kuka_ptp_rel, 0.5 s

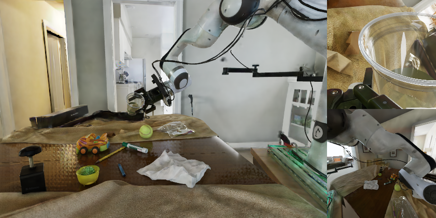R joints -34 47 -5 -89 91 122 0, 711 -341 142, 82 41 -40, 56 -42 71, 77. Camera 405 545 282, 16 -97 -17, -99 -16 0

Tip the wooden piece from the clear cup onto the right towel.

PTP_REL {A1 -2.49, A2 4.10, A3 0.69, A4 5.57, A5 7.49, A6 2.73, A7 -8.59}
GRIP(76.9)
